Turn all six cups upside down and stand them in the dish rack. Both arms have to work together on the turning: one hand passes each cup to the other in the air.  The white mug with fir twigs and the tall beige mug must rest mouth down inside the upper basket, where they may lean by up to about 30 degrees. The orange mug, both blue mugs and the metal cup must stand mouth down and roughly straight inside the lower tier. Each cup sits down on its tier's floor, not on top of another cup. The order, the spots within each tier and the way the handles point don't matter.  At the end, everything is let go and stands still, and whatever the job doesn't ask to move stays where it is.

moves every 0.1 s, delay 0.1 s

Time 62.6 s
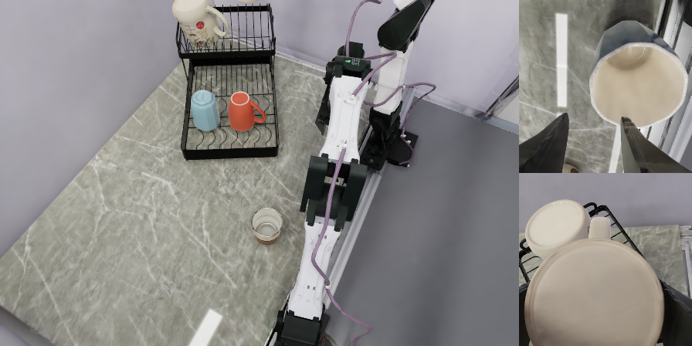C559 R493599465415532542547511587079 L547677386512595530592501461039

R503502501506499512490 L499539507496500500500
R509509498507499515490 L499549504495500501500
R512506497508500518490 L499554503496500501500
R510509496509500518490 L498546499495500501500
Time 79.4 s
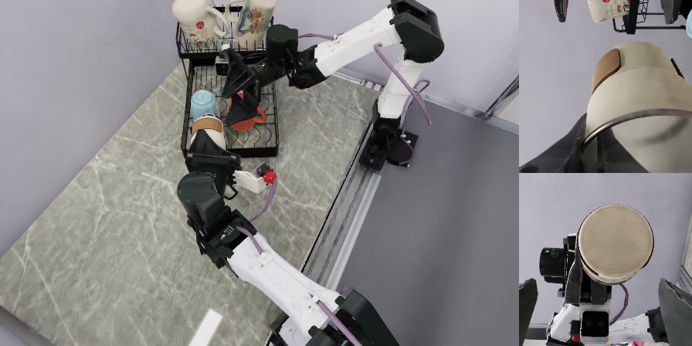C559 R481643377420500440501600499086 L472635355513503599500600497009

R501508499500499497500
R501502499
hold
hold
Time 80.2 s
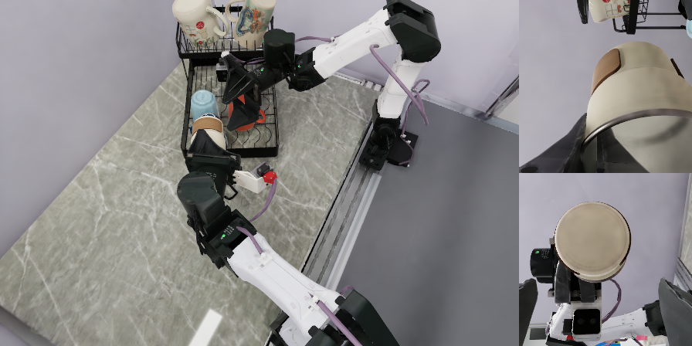C559 R481645377421502439504600498086 L472635355513503599500600497009

R501498500
R501498500
R501498500
R498497498500502501500
R495496497500505500500
R488494485499506500500
R480492475498508500500
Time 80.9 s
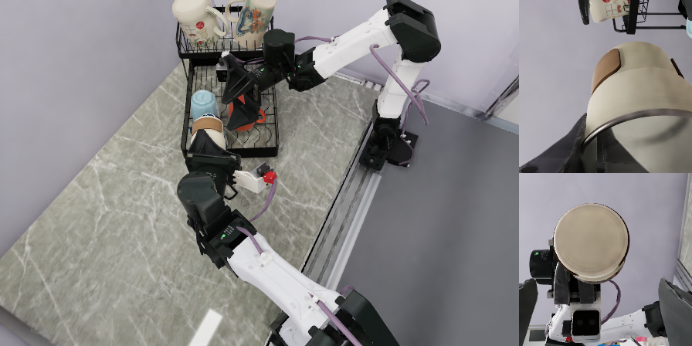C559 R480646377419503441505600498086 L472635355513503599500600497009

R472491464498506501500
R463490464498505501500
R459490473498504501500
R462492480498503501500
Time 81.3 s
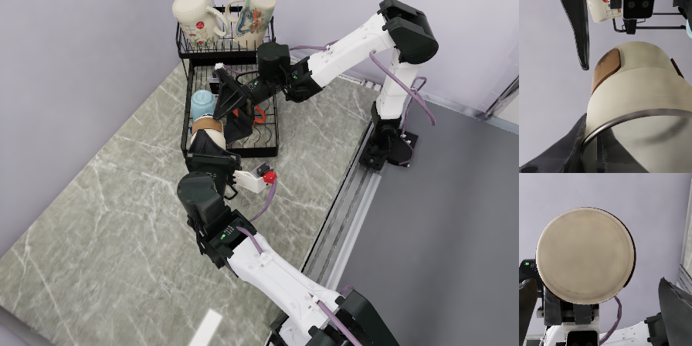C559 R475646366419503441505600499086 L472635355513503599500600497009

R473491488498503501500
R481490491498502502500
R488490495498502502500
R490489496
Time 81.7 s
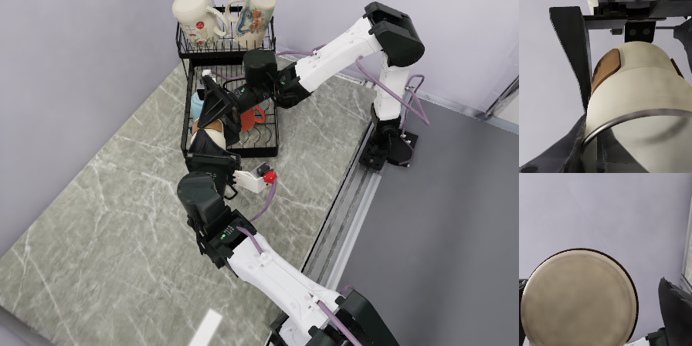C559 R469646362419503442505600499086 L472635355513503599500600497009

R491490497498501502460
R491490497498501502460
R492491497498501501460
R492494497498501501460 L500497500
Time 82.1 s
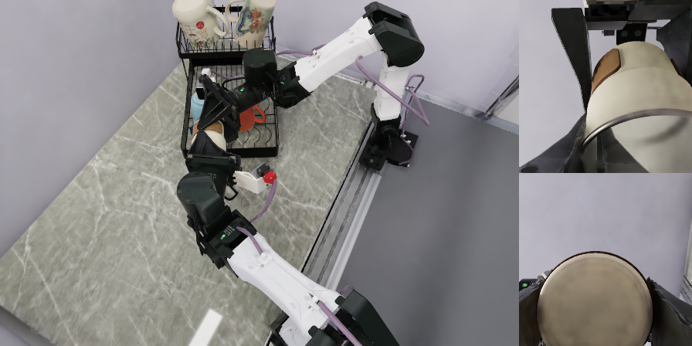C559 R469645362419502442504600499067 L472636355513504599501600496009

R493494497498501501460 L500497499
R494494498499501501460 L501497500
R497489499498501502490 L504503497499502499514
R499485499498501504490 L508510495497504497512
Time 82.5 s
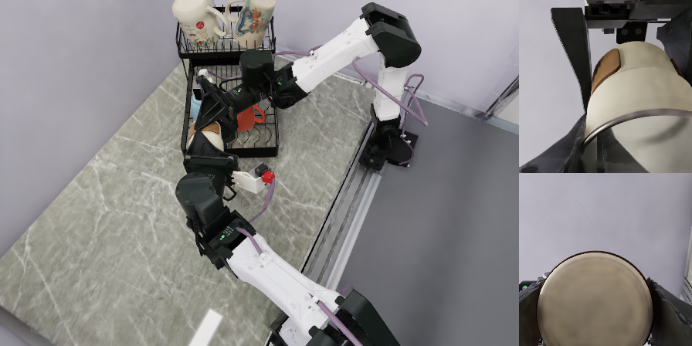C559 R467645361419502441504600499067 L470636355510504599501600496009

R500488501499501503490 L512510483497506496531
R501494504500500502490 L513513473496507495520
R499505516507502500490 L513514462496506495532
R497513527512505498490 L513513456496506495519
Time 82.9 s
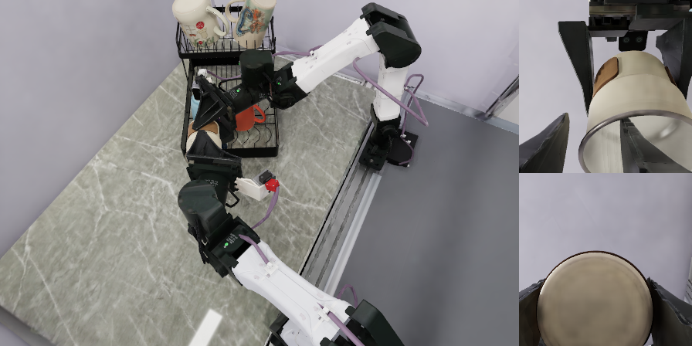C559 R467644361418502442504600498067 L473634348514502599500600498044

R502523539527511496490 L512511453496505496540
R507527549540516495490 L510509452497504496531
R518523554551518496490 L503511464497501496523
R528514555557517498490 L499514476497499495500
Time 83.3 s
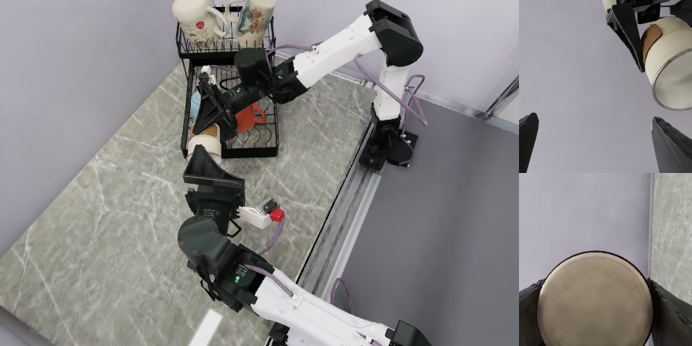C559 R467655370414525456515596524067 L474630332512500599494600501086

R535513558559516498490 L498518491496501493500
R538518560560515496490 L497519498495501492500
R542526563560515492490 L496520500495501491500
R546534561559514488490 L496519500495500492500
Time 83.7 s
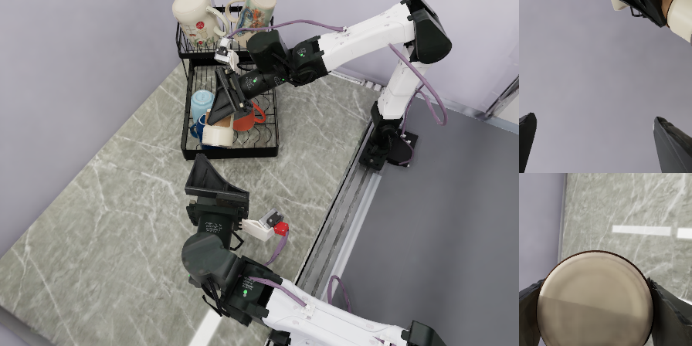C559 R475655385409541488523572566067 L476630330512500599493600501086

R551539559557515484490 L495518500496500492500
R552541560556516482490 L495517500496500492500
R549537554550515482490 L496515500497500493500
R546532549545514483490 L497513500497500494500
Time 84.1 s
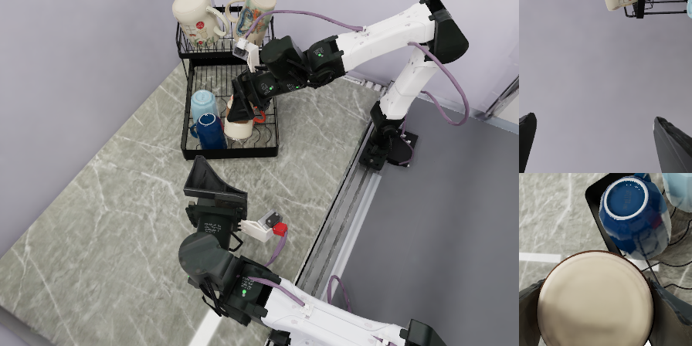C559 R486663396415550518538534586067 L475631330512501599496600499086

R534525534531509487490 L500508500498500497500
R525519520518504492490 L500503500
R517511513509502495490
R513507509505501497490
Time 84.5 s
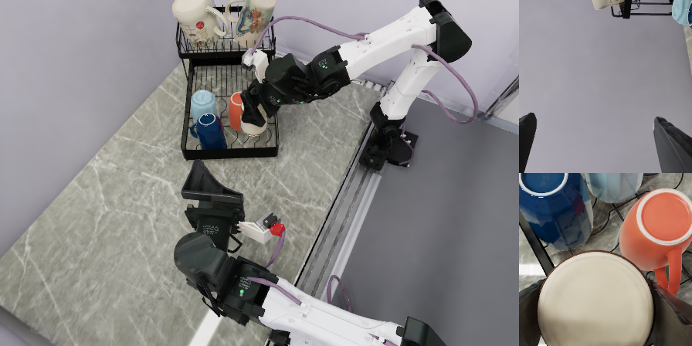C559 R493670403424552538547504588067 L474635330512503599501600497086

R511504507504500499490 L501497500
R510504506504500499490 L501497500
R510504506503500499490 L500498500
R509503506
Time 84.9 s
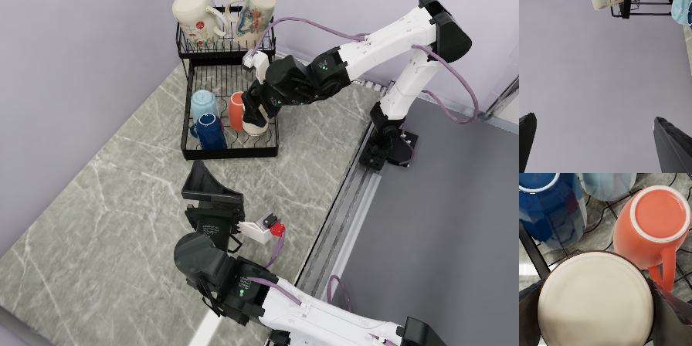C559 R494671403424552539547502588067 L474635330512503599501600497086

R508502505
R504500504 L500498500
R501500503 L500498500
R499501502 L500498500
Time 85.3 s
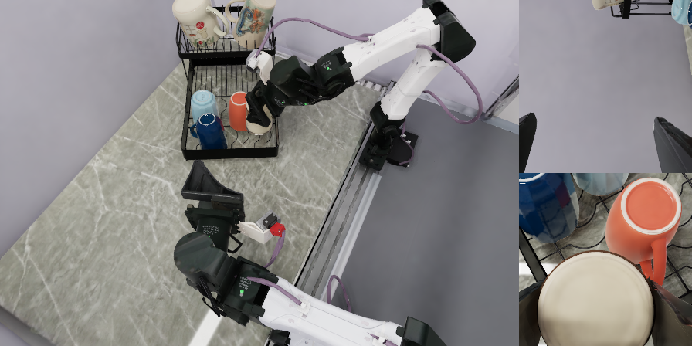C559 R496671404424552540547500588067 L474635330512503599501600497086

L500498500
L500498500
hold
R496500498499500503490
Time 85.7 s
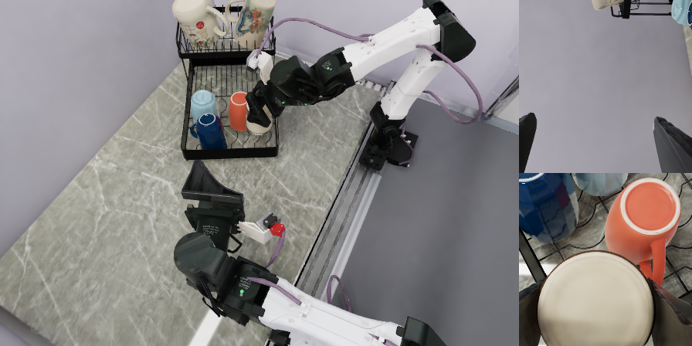C559 R496671404424551540547500589067 L474635330512503599501600497086

R492500497499501506490
R491513496499501508490
R490526495499501509490
R494542495499500505490
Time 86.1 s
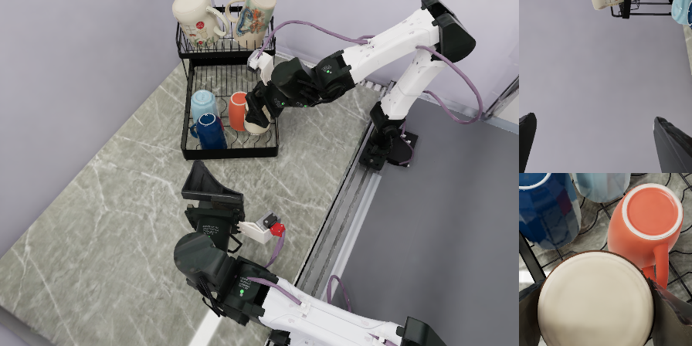C559 R495674404422547541548503588067 L474635330512503599501600497086

R495550494499500502490
R497543495499499500490
R498534495499499499490
R498521495499499499490
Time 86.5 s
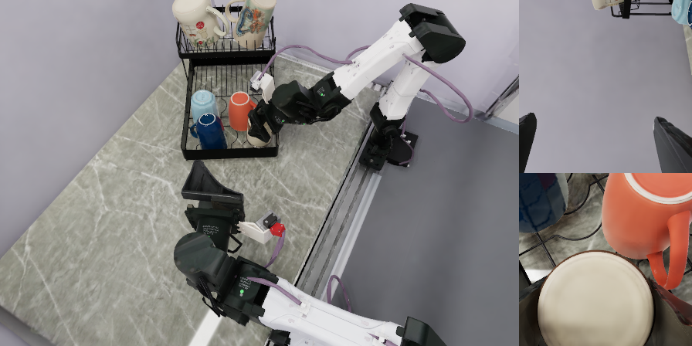C559 R497688404423549542548500588067 L474635330512503599501600497086

R499514495499499499490
R499509496
R500507496
R500507496499499499520
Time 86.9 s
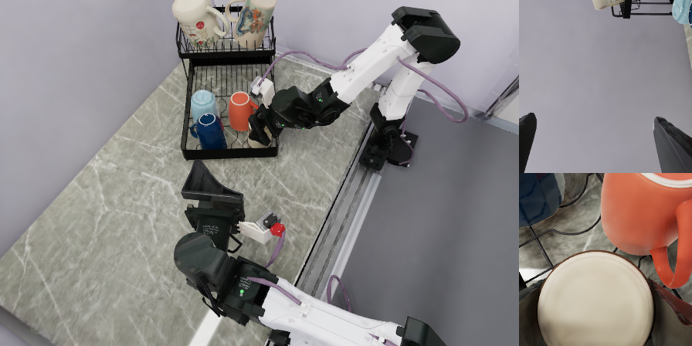C559 R497692404423549542548500588067 L474635330512503599500600497086

R500507496499499499520
R500507496499499498520
R501508496
R502509496500499497500
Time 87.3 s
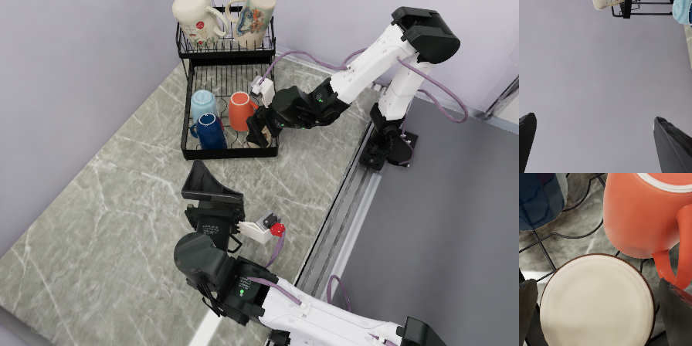C559 R496691404423548541548501588086 L474635330512503599500600497086

R502507496
R502504497
R507503500500501496500
R513504502501502494500
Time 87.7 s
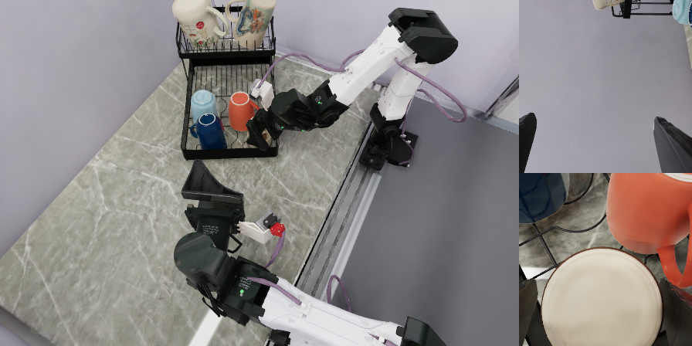C559 R496693403423550541547500588086 L474635330512503599500600497086

R524494500502503492500
R532482499502504493500
R537464495502503497500
R537451493501503501500
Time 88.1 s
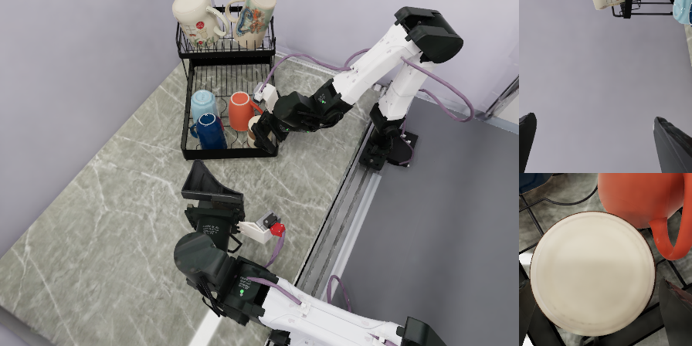C559 R504691401427555541547496588086 L474634330512503599500600497086

R526455492500502504500
R515461493499501506500
R505475498499501505500
R502484501500502503500
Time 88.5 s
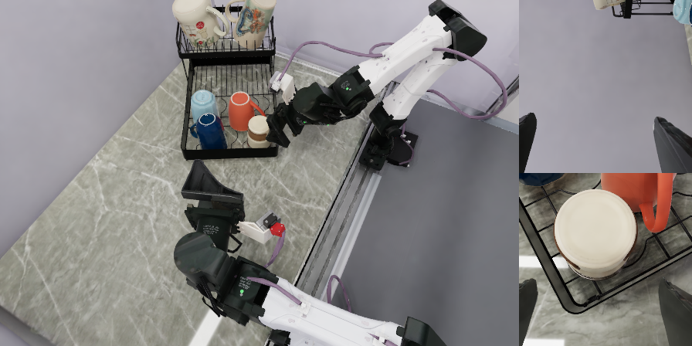C559 R510681398424552540546498589086 L474634330512503599500600497086

R499487502500502502500
R499488502500502502500
R498487501500502503500
R497487501500502503500
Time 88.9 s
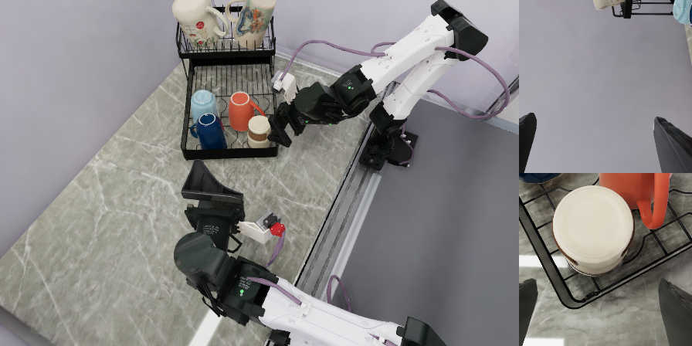C559 R511681398425552540546498589086 L474634330512503599500600497086

R497487501499501503500
R497489500499501503500
R499493501
R500498501
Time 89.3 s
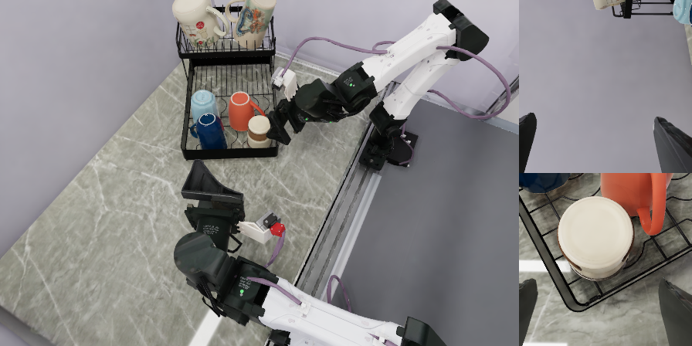C559 R510678398423550541547500588086 L474634330512503599500600497086

hold
hold
hold
hold
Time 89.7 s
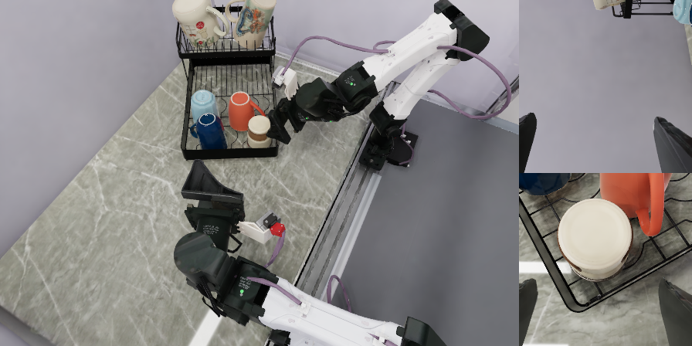C559 R510678398424550541547500588086 L474634330512503599500600497086

hold
hold
hold
hold
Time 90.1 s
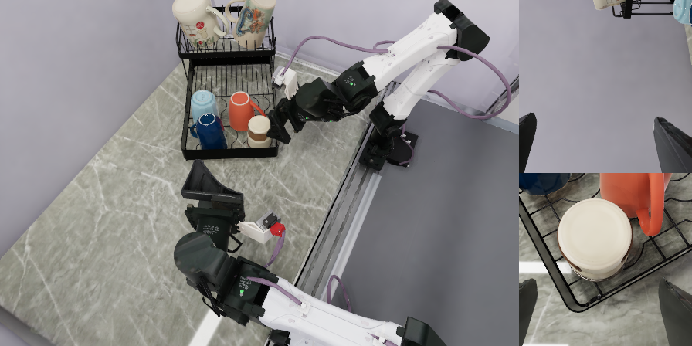C559 R510678398424550541547500588086 L474634330512503599500600497086

hold
hold
hold
hold
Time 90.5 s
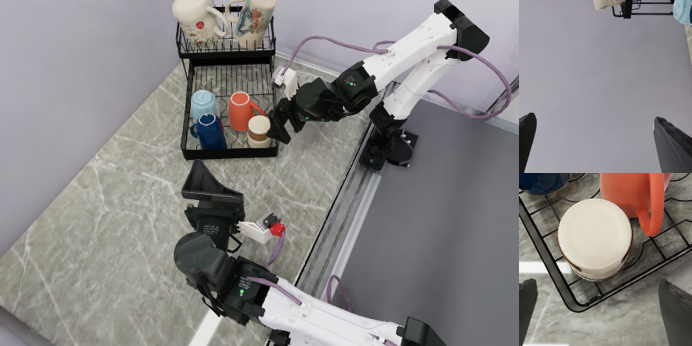C559 R510678398424550541547500588086 L474634330512503599500600497086

hold
hold
hold
hold
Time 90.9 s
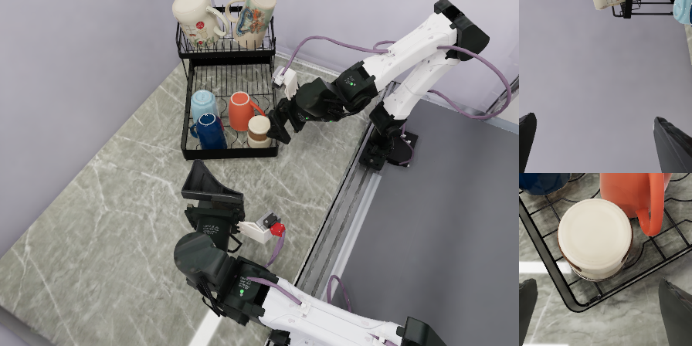C559 R510678398424550541547500588086 L474634330512503599500600497086

done
